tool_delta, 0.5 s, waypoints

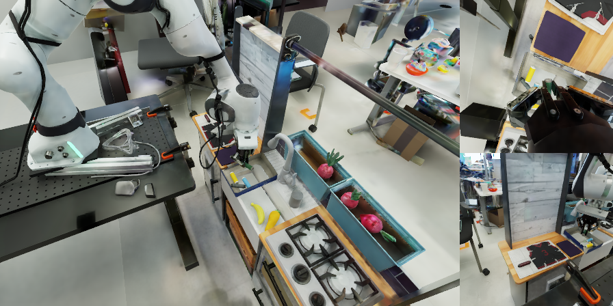R 56 745 629, 1 100 1, 67 -2 74, 16. Camera 811, 0 74 68, 100 0 0

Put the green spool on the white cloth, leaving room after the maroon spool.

R683591476502501518484
